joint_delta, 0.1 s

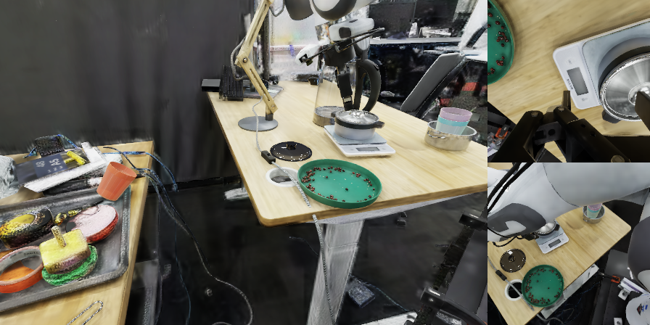R joints 1 22 -14 -110 -10 117 141, 537 -162 139, -27 -19 -95, 53 -85 2, 68. Camera 206 525 350, 65 -59 -49, -67 -74 -1

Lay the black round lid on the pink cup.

R535606531639525443540497
